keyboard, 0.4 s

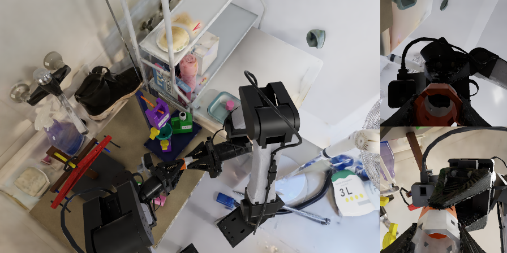R -2 758 199, -96 12 -27, 22 -33 -92, 32. L -29 759 189, 74 16 65, -5 -96 28, 32. Camera 987, 0 92 39, 100 0 0

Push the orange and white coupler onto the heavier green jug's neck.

R> r1 x32 L> z26
